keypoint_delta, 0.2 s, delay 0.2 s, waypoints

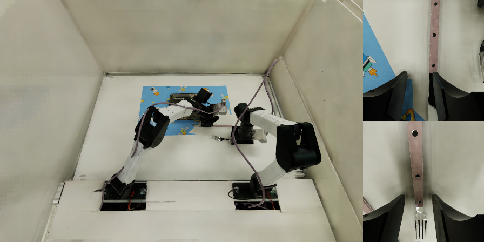R 288 837 370, 13 99 -3, -14 -1 -99, 42. L 177 829 483, 73 68 1, -1 2 -100, 42. Camera 853, 0 86 50, 100 0 0

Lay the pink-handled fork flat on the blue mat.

R501499501498500504497500495 L498505495496502489498506498
